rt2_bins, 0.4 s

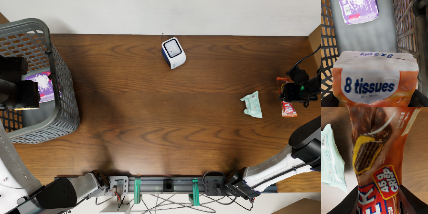R 337 -490 127, 11 -3 -99, -2 -100 3, 35. L 256 413 314, 28 24 -93, 17 -97 -20, 52. Camera 63 34 789, 33 -1 -94, 0 -100 1

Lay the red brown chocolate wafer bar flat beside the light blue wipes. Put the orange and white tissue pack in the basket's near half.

0 127 91 119 128 128 128 169 129 148 98 119 141 138 127
